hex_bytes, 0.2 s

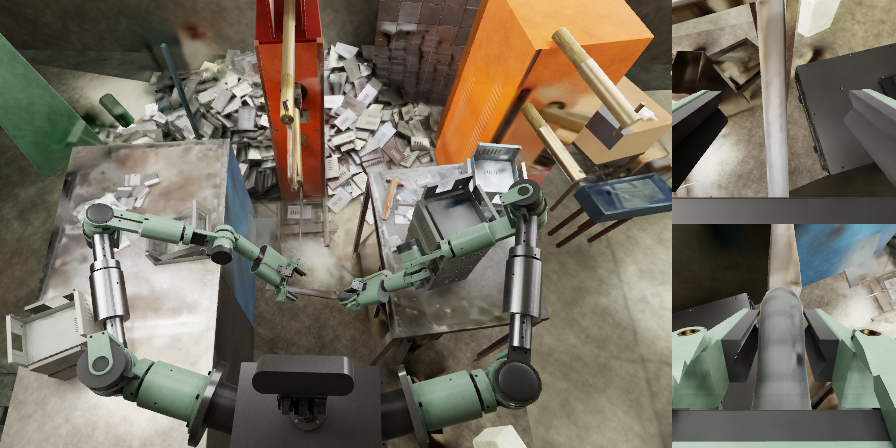R 47 1258 428, -55 83 10, 28 7 96, 31. L -108 1252 459, 60 78 -19, -28 -2 -96, 75. Camera 1385, 1 87 49, 100 -1 0

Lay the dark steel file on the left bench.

800800800800800800FFF7F77EA80580880D815000
